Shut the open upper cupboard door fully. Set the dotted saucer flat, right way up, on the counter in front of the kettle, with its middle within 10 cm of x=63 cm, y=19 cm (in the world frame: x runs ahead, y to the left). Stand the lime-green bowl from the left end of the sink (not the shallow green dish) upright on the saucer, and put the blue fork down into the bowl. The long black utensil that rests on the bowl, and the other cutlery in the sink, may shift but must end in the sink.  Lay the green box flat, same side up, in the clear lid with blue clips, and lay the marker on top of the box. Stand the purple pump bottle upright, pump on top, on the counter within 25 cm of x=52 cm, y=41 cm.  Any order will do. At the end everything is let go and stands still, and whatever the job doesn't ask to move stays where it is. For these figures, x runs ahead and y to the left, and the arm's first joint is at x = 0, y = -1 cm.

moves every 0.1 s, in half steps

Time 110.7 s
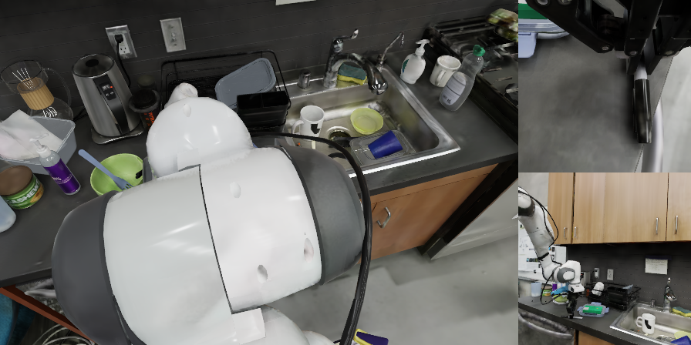C552 R478700366499600501436499577011e494557278

R501418499
R503404495
R505420490
R508444488
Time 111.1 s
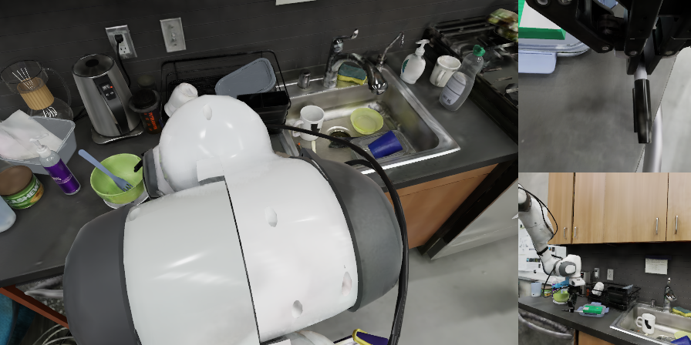C552 R477690367498600501435498576011e498555274

R509468486
R512482486497504497490
R512488486496504496490
R511488488
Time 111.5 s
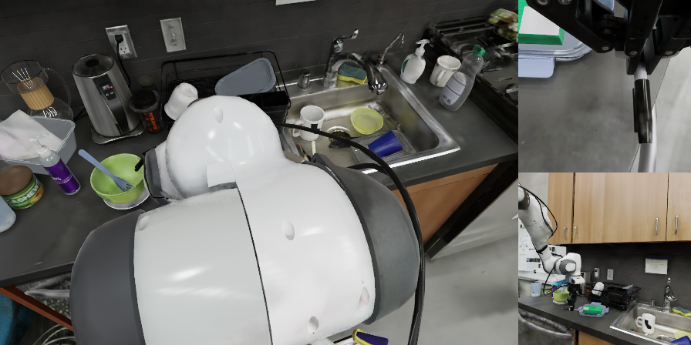C552 R478688366499600500436499577011e500554272

R506490492
R500492494
R497496497
R497500497
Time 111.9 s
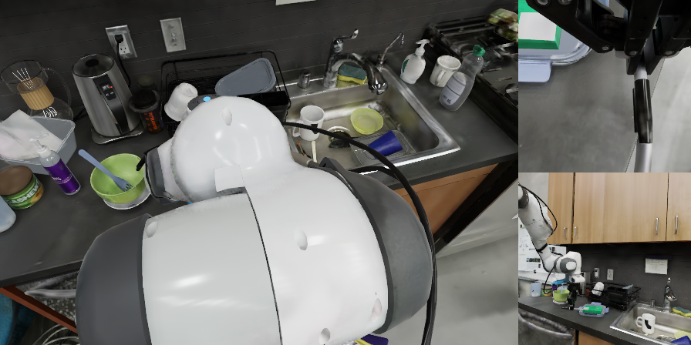C552 R478687366499600500437500577011e501554271

R497504497
R499504499
hold
hold
